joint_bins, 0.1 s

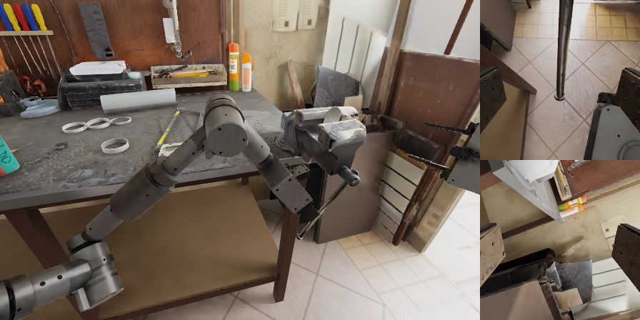R joints 40 12 -80 -100 81 -56 -42, 595 -471 75, 78 63 -3, 25 -26 93, 78. L joints 17 116 -66 -86 -38 94 -9, 474 -147 -16, 17 -59 -79, -96 -28 0, 78. Torso joints 0. Base. Head 0 31. Camera 76 -2 342, 85 0 -53, 0 -100 0

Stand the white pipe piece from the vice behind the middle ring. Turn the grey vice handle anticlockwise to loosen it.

126 144 126 132 134 114 125 254 128 128 128 128 128 128 128 255 128 128 128 128 128 128
